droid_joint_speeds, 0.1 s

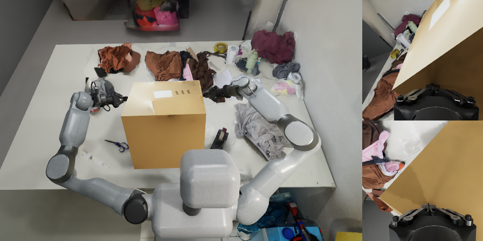R joints 74 52 -117 80 -91 5 44, 625 -86 380, 34 69 -64, -94 25 -23, 0. L joints 125 24 -95 -68 -51 -13 61, 620 341 376, 47 -70 -54, -85 -19 -49, 0. Camera -101 27 1352, 50 1 -87, -1 -100 -2

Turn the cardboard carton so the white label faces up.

[0.13, -0.15, -0.04, 0.27, -0.06, -0.02, -0.15, 1.00, -0.05, -0.13, 0.00, -0.13, 0.02, -0.01, 0.03, 1.00]
